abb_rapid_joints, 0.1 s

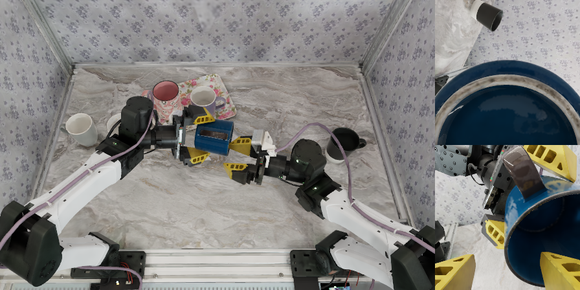R joints 33 59 26 33 -42 4, 208 -32 257, 25 97 -2, 97 -25 -7, 51. L joints -29 74 50 2 51 -102, 258 21 268, 16 -96 -23, 51 -12 85, 86. Camera -162 -1 958, 50 0 -87, 0 -100 0
T_ROB_R: MoveAbsJ [33.4,59.2,25.7,33.0,-42.0,3.8], vmax, fine, tool0;
T_ROB_R: g_MoveTo 51.2;
T_ROB_L: MoveAbsJ [-29.2,73.6,50.4,1.9,51.2,-101.8], vmax, fine, tool0;
T_ROB_L: g_MoveTo 86.3;

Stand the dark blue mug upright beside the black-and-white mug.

T_ROB_R: MoveAbsJ [35.8,62.4,28.5,35.7,-39.0,4.5], vmax, fine, tool0;
T_ROB_R: g_MoveTo 52.0;
T_ROB_L: g_MoveTo 44.8;
